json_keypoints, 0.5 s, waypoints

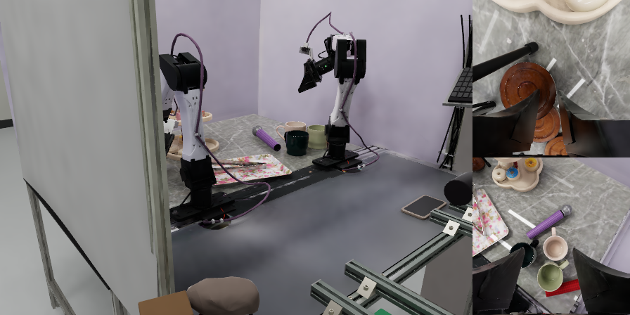R 240 -355 257, 72 51 -47, 58 -82 0, 87. L 361 249 40, 44 -39 -81, -79 -59 -14, 31. Camera -881 879 583, 73 -58 -36, -62 -78 0
{"right": {"points": [153.7, -416.4, 313.6, 209.4, -311.9, 257.0, 270.9, -398.9, 257.1]}, "left": {"points": [308.0, 296.7, 136.6, 340.7, 234.4, 36.2, 381.1, 264.6, 43.5]}}

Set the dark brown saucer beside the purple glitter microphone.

{"right": {"points": [153.6, -416.3, 313.8, 209.2, -311.6, 257.2, 270.9, -398.9, 257.4]}, "left": {"points": [304.3, 294.7, 125.3, 336.3, 234.5, 23.1, 377.6, 265.2, 31.3]}}
